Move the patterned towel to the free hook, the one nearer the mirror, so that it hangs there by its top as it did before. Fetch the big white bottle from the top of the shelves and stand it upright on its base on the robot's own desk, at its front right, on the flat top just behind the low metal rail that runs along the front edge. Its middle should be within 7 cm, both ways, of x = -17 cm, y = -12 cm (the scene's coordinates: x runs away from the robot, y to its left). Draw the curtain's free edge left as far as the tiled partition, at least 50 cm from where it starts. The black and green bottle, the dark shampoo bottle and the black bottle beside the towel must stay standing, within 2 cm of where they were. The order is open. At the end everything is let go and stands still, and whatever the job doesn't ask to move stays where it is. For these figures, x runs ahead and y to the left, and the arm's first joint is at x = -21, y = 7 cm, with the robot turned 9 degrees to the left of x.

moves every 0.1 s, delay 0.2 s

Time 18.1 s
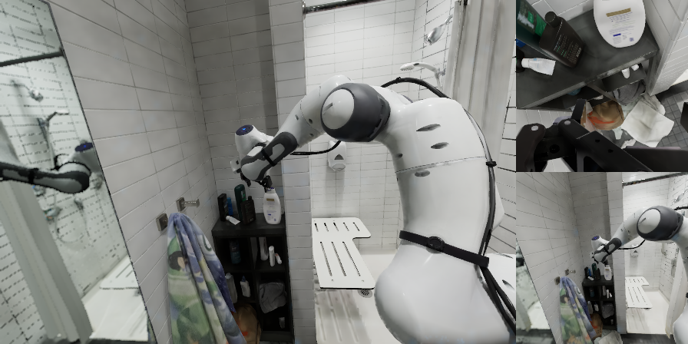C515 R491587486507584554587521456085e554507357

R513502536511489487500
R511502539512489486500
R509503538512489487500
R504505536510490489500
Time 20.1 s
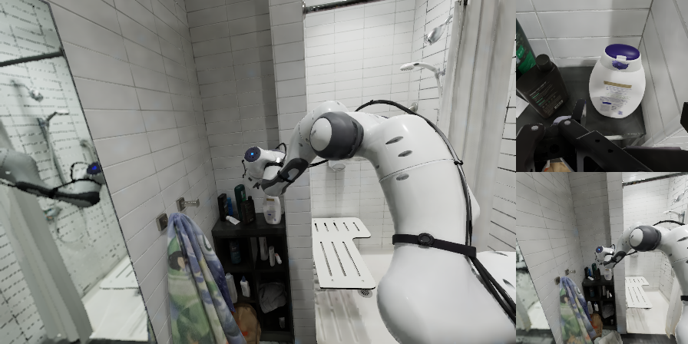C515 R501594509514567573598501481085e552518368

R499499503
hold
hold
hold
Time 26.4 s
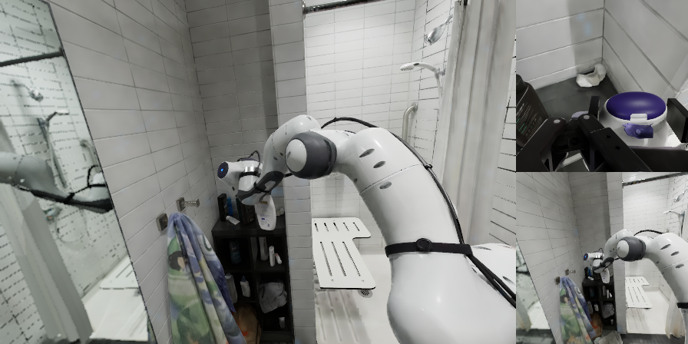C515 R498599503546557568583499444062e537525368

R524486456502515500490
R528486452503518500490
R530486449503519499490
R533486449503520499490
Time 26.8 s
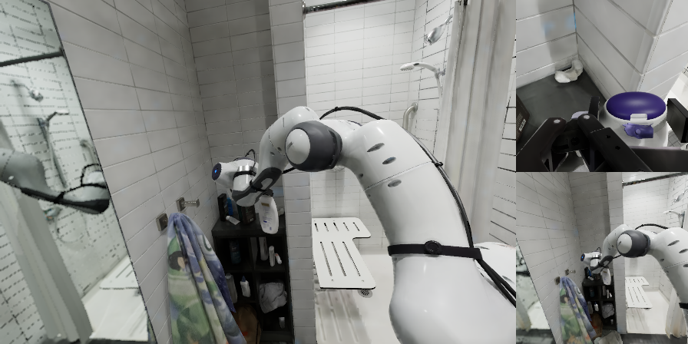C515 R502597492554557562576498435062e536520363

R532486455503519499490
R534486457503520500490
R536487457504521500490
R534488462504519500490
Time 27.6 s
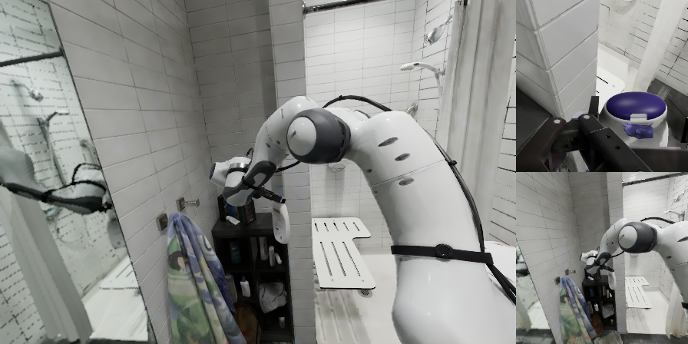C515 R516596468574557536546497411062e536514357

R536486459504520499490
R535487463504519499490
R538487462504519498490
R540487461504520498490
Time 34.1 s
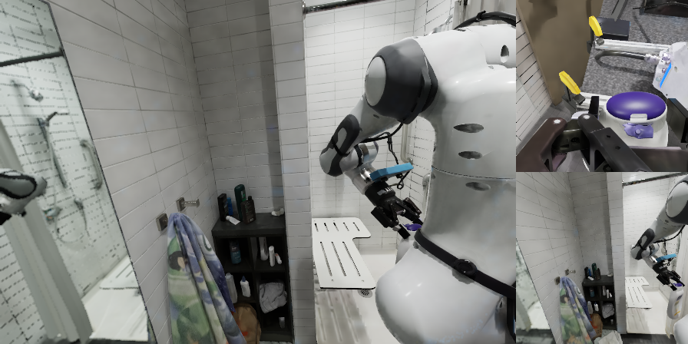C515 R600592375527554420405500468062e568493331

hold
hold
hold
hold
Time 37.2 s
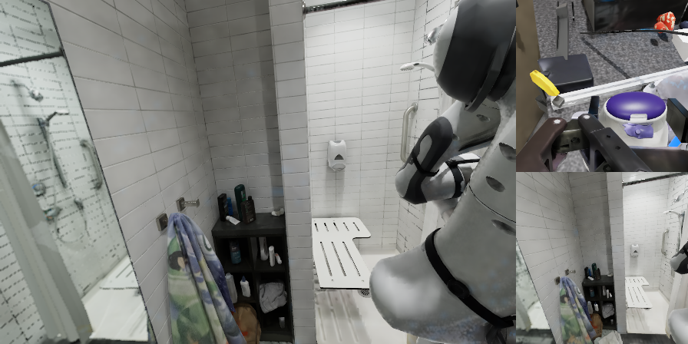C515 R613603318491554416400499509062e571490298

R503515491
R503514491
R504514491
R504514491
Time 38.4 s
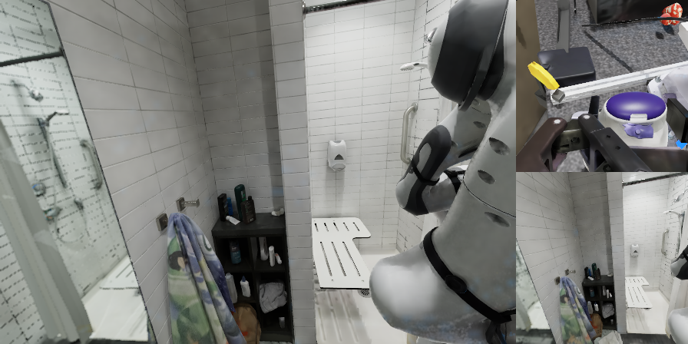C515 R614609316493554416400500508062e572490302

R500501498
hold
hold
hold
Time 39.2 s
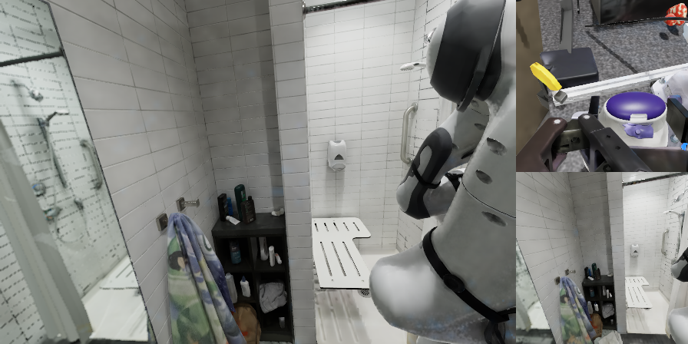C515 R614610315494554416400500507062e572490302

R499505500
R499507500
R499508500
R500508499
R500509500
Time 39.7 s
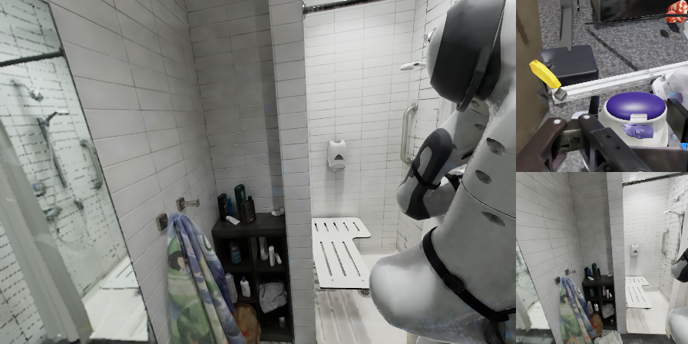C515 R614611315495554416400501507062e572490302

R500511500
R500514500
R500500500
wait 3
R500500500500500500514
R500500500500500500512
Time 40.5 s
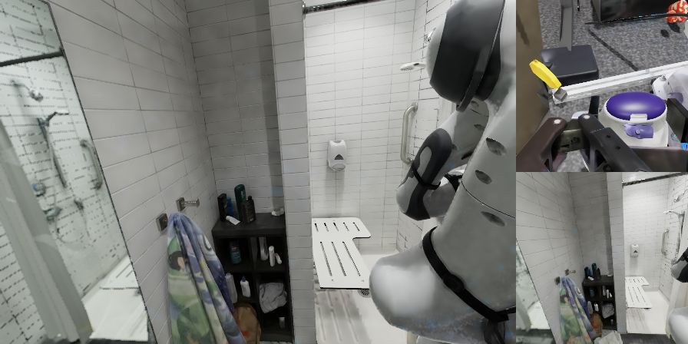C515 R614611315495554416400501507062e572490302

R500500500500500500512
R500500500500500500507
hold
hold
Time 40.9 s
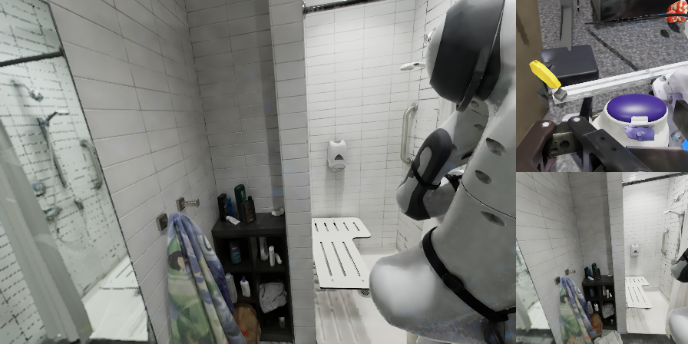C515 R614611315495554416400501507074e572490302

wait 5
R501491514
R501482529
R503473543501501500500
R503467553503502501500
R506469554506502501500
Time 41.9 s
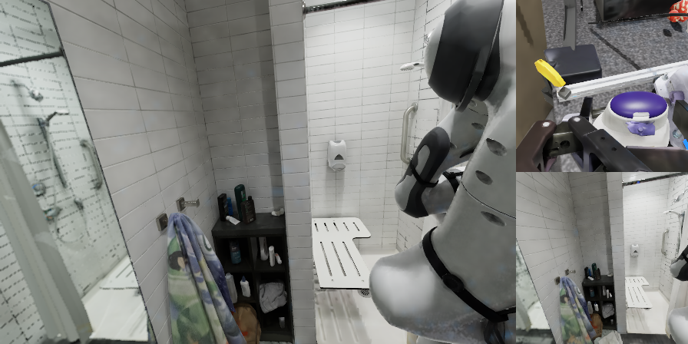C515 R615609318497555417400502506074e571490302

R509473552508503501500
R511477549509503500500
R506485535506503502500
R507485534507503502500
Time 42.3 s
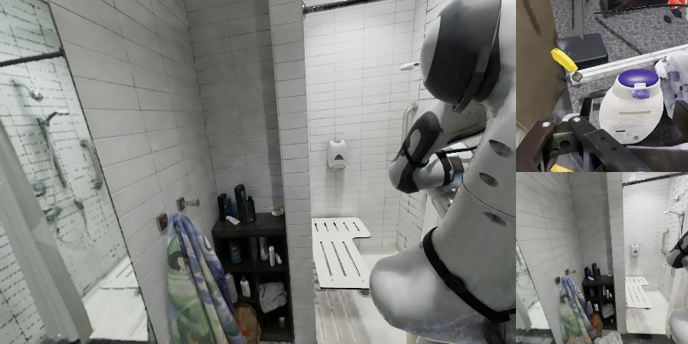C515 R619600332498562421400506507074e570490303

R508485536509503501500
R512483542511503500500
R509487536509502501500
R510487538511503501500
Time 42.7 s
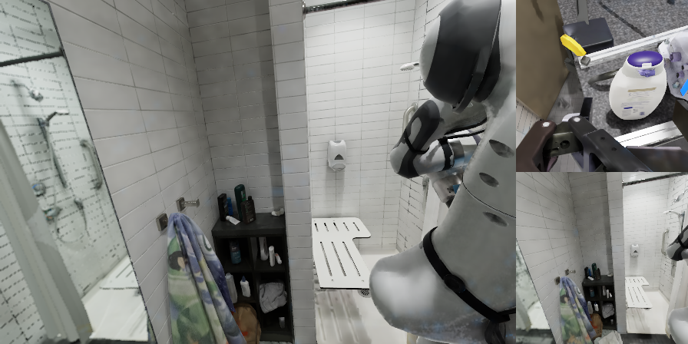C515 R624595341499568427401509510074e570490303

R512487540512503501500
R515485545514503500500
R512488537511503501500
R513488537512503501500
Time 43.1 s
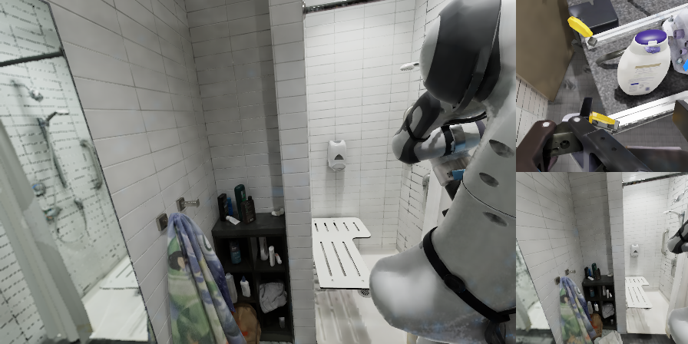C515 R628589351501576435401512513074e570490303

R514488540513503501500
R517486544514503500500
R513489536511503501500
R514488538511503501500
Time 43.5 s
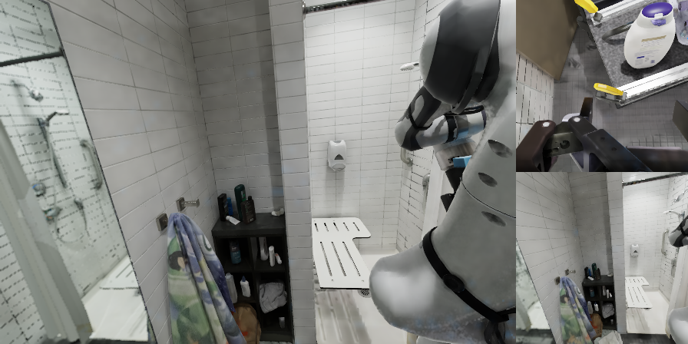C515 R633584360503583445402514516074e570490303

R516488541512503501500
R519487546514503500500
R516490538511503501500
R516490539511503501500
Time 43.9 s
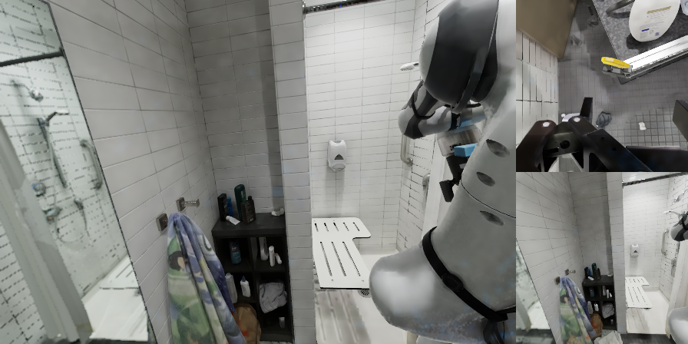C515 R639578371505590457403515520074e571490303

R517489542512503500500
R520487547513503500500
R516490539510503500500
R517489540511503500500
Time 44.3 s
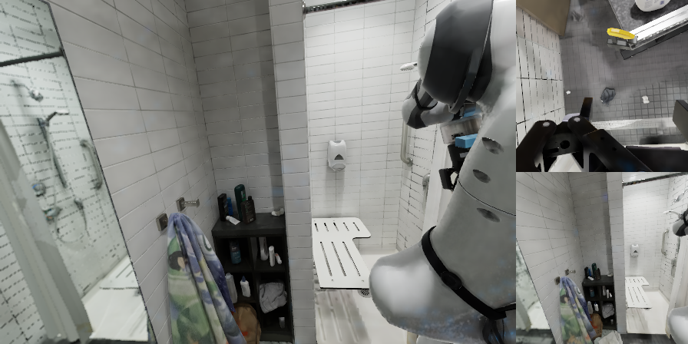C515 R643574379507594467404516523074e571490304

R518489543512503500500
R521486547514504499500
R517490539511503500500
R518489540511503500500
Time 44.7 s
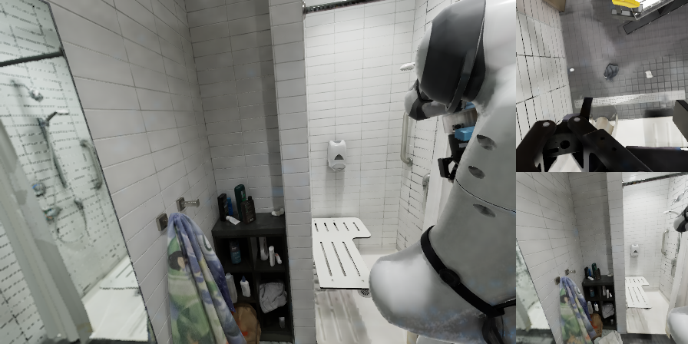C515 R648569388510597478405516527074e572490306

R518488543512504500500
R521486548513504499500
R517490540510503499500
R518489541511504499500
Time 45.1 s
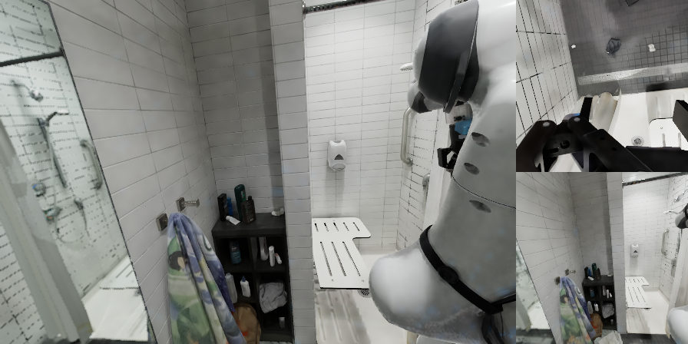C515 R654563399514599491406516531074e573490309

R519489543512504499500
R522486548514504499500
R519489539511503500500
R519489540511504499500
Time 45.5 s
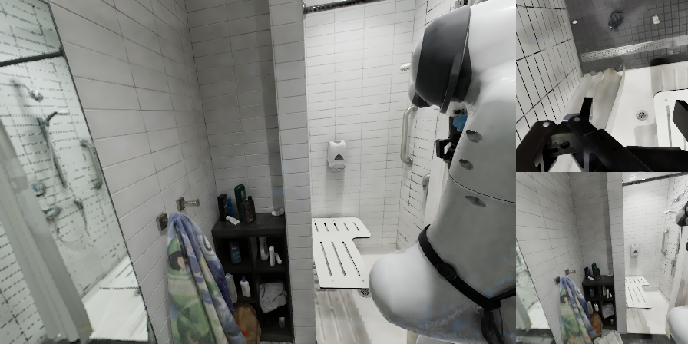C515 R659558409518598503408516535074e574490312

R521488543512504499500
R523485548514504498500
R519489540511503499500
R520489541511503499500
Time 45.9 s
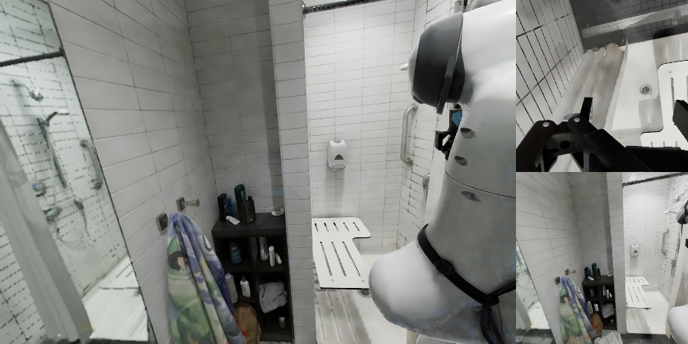C515 R664553417521597512409515538074e575490314

R521488544512504499500
R523485548514504498500
R520489540511503499500
R520489541511503499500
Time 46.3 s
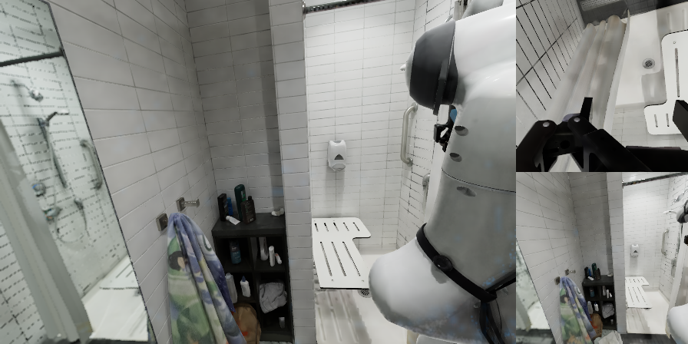C515 R669548426525594524410513542074e576491318

R522488544512503499500
R524485548514504498500
R521489540510503498500
R522489541511503498500
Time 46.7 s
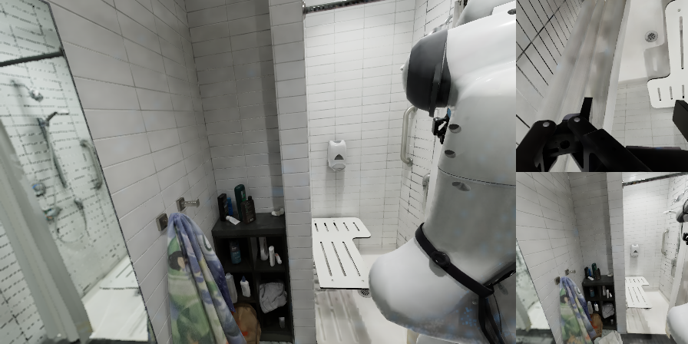C515 R674543436529589534412511545074e578491322

R522487544512503498500
R525484549514504498500
R521489541511503498500
R522489542511503498500
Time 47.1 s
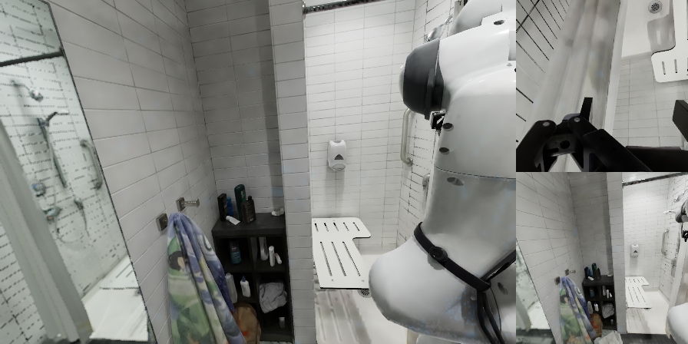C515 R679537445533584544413509549074e580493326

R522488545512503498500
R524484549514503497500
R520489542511502498500
R522491544510502498500
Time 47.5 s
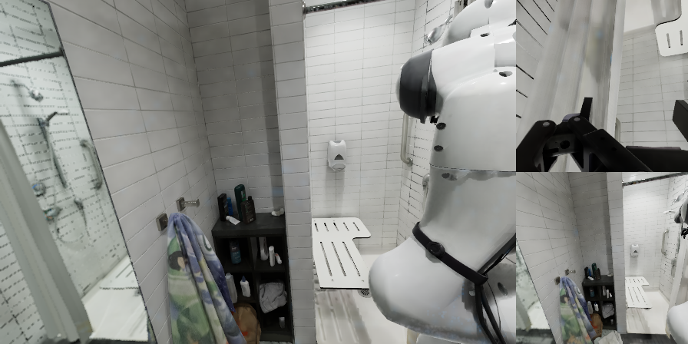C515 R685531456538576553415506552074e583495332

R524492546510502498500
R525491549511502498500
R527495551509501498500
R527498551507501498500
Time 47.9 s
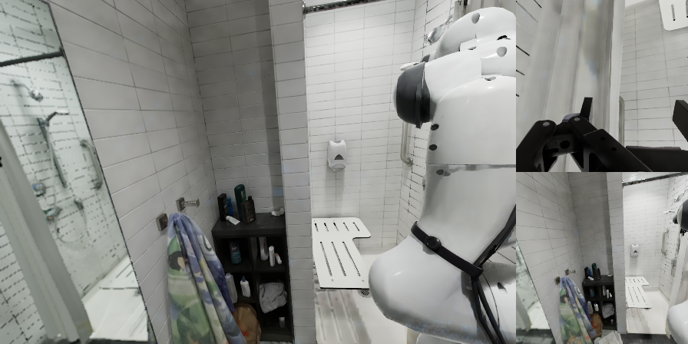C515 R691527465542569559416503555074e586499339

R526501548506500499500
R520502539505500499500
R517503535504500500500
R513503531503500500500
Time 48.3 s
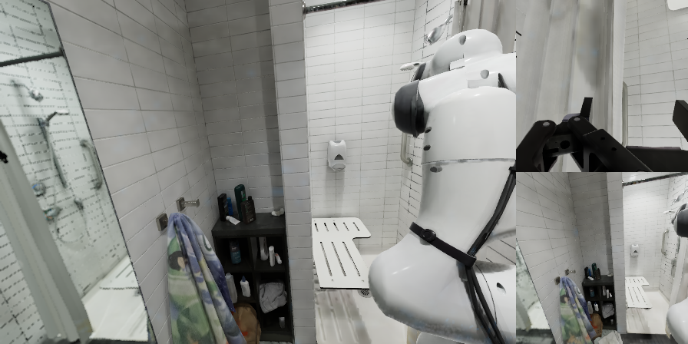C515 R697526473543565562417502556074e590504347

R511502529503499500500
R508504527503499501500
R507505525503499502500
R506506523
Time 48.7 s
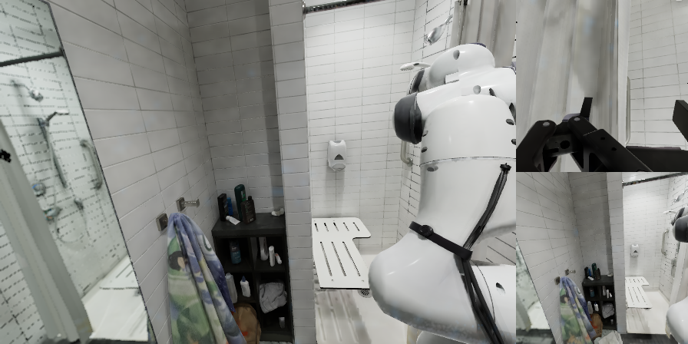C515 R701525479545563563418502556074e594509352

R505506523
R505506523
R503506522
R502507520
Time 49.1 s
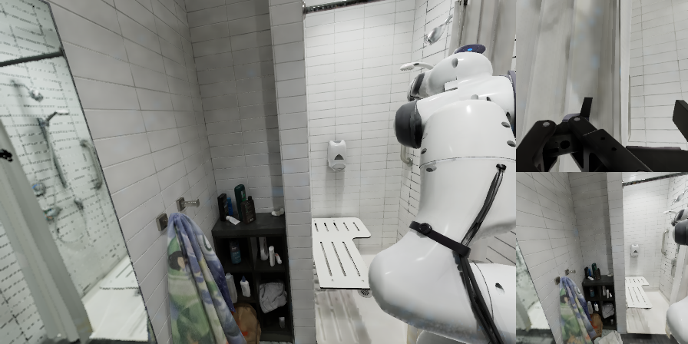C515 R704525482545562564417502556074e597512355

R500507517
R498507515
R497507514
R496507513
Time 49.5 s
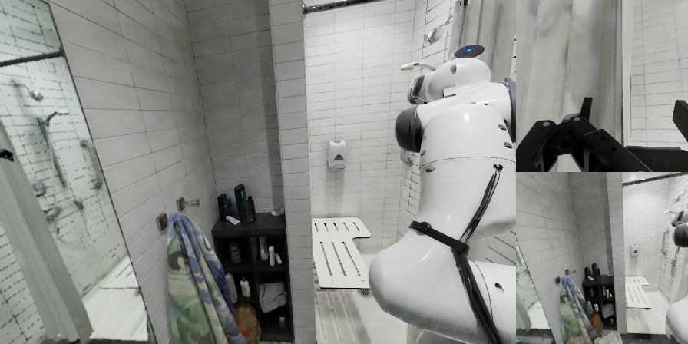C515 R705525483545562564418502557074e599515357

R498506511
R499504508
R500502505
hold
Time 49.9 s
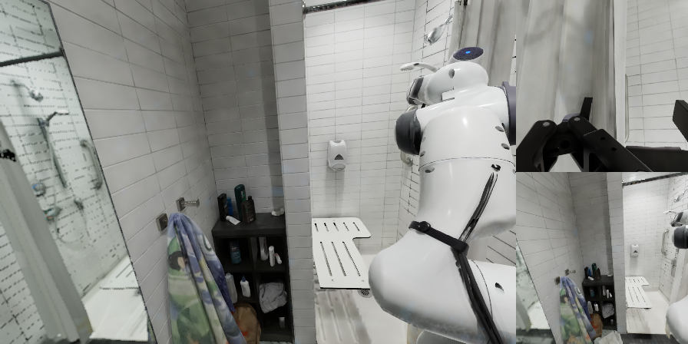C515 R704526486543562565417500556074e600516358

R500498499
R500498497
R500499497
R500500497
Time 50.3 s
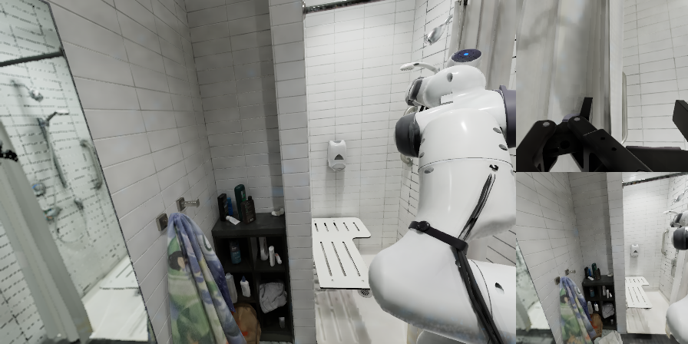C515 R704526487543562566417499556074e600518359

R500500497
R499500498
R499500498
R499500498500501500460
R499500498500501500460
R498500499500500500460
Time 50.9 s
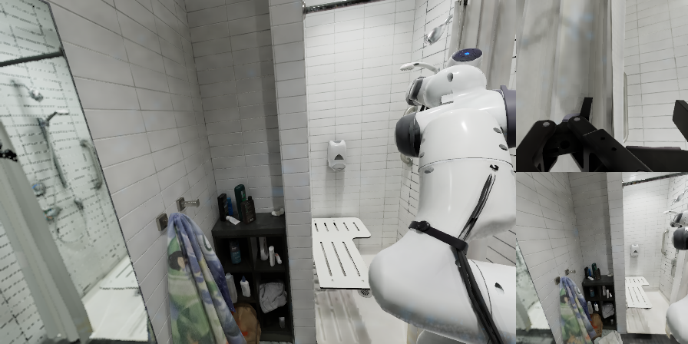C515 R704526487543562565417499556073e600518359

R498500499500500499460
R497501499500500499460
R497501500500500499468
R498501500500500499479
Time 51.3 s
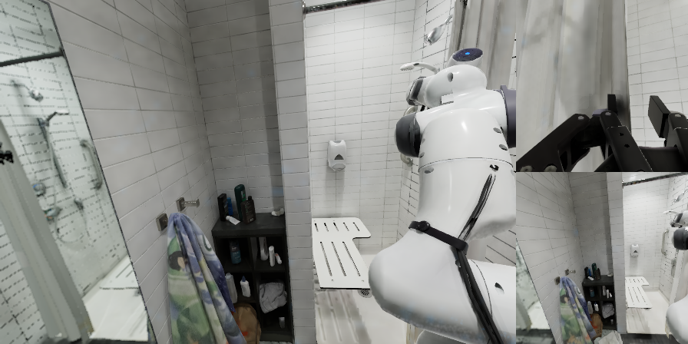C515 R705526487544562565417499556027e600518359

R496500502500500500492
R497500501
hold
hold
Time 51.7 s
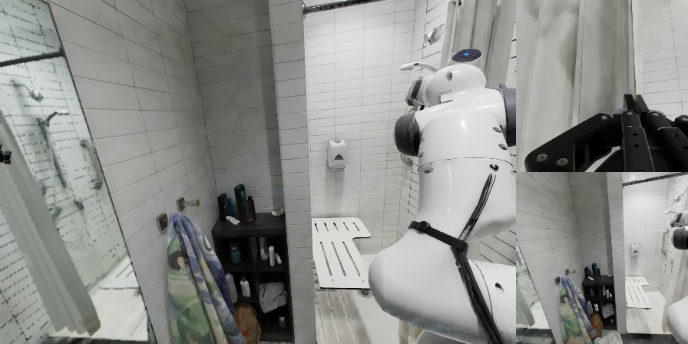C515 R704527487544562565417499556001e600517359

hold
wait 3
R486499501500500499499
R471499502
R457499503500498499499
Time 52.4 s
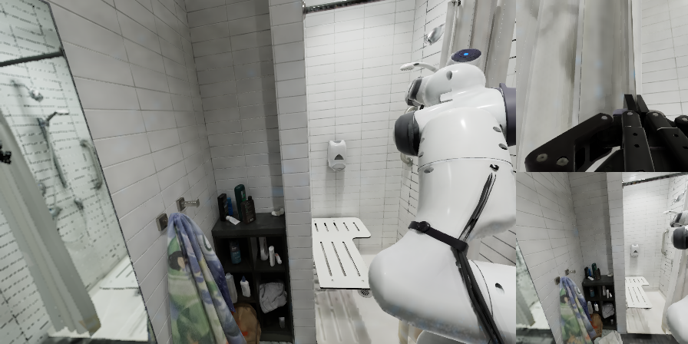C515 R704527487544562565417499556001e599516358

R463499501
R460499499
R460499497
R455499498499499500499
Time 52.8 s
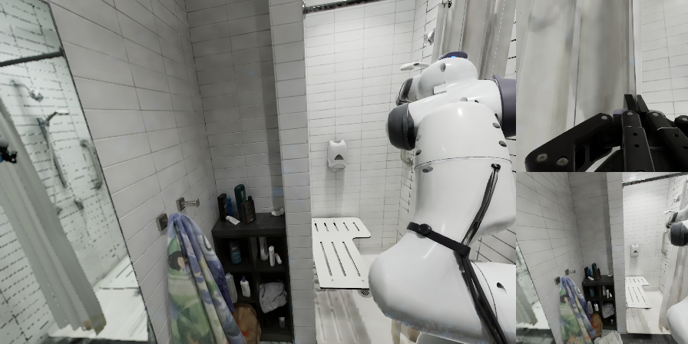C515 R694527489543561566417499555001e593512356

R465499499
R462499499
R461499499500498500499
R456499500
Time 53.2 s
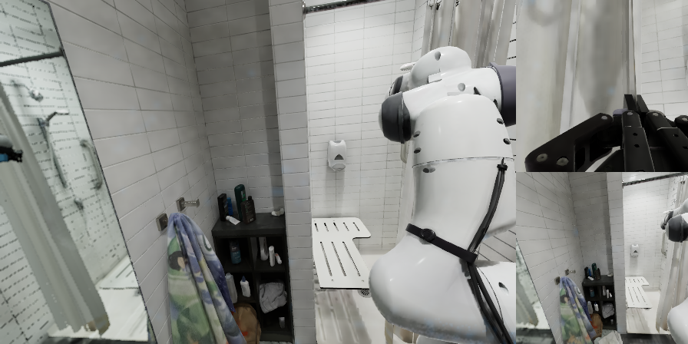C515 R681527490543562566416500554001e586506352

R465499500
R463499500
R462499500
R457499501500499500499
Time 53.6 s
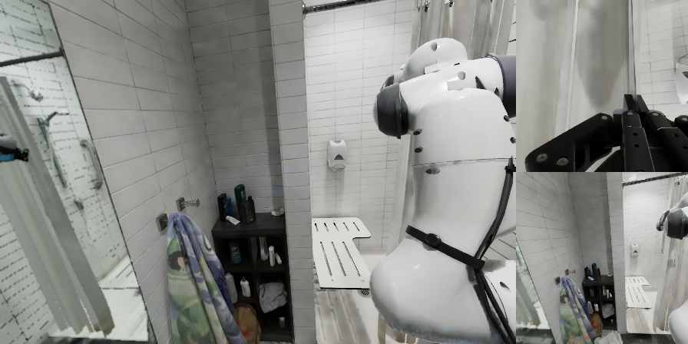C515 R669527490541562567415500553001e581502348

R466499501
R464499501
R462498501500498499499
R456498502
